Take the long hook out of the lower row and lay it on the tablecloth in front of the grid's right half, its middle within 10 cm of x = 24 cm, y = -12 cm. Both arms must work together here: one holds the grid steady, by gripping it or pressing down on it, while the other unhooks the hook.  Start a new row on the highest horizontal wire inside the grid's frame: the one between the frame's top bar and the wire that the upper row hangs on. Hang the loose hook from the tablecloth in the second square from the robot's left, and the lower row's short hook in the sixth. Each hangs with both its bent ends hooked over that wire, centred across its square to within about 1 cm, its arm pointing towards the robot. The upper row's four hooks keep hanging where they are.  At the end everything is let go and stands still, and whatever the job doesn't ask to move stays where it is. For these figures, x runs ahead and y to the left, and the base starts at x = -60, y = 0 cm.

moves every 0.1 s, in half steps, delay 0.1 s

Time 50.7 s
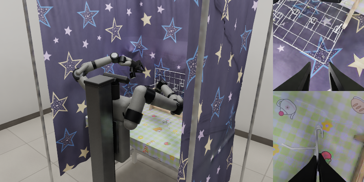C520 R528678681453585523534493594003e564643581 L516617691573557538433548557028e400611648

R518460480492522527497e512492475 L519514453492494498500
R518460480492522527497e512490475 L519512453492494496500
R524456486494524526497 L518512451492496496500
R525452487497524527497 L516514453492496498500
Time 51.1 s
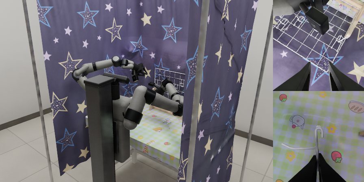C520 R531670676440575526548508587003e567643576 L520621682572558538431552551028e400612648

R521460485495524528497 L517516454492496498500
R521462485492524527497 L519514453492496498500
R524460489494524526497 L518518451492496498500e508504504
R524458489494524526497 L518518451493496500500e511504505
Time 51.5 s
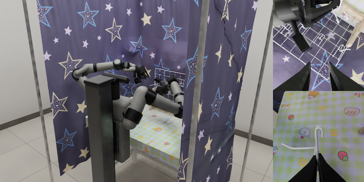C520 R535660673430563533558523578003e568644572 L523623673572558538431556546028e400611647

R524460489494524526497 L517528457488494501500
R515480494496514515497 L509528477489496502500
R511482495497512514497 L512518475493498500500
R513476494497514517497 L515514475493498497500
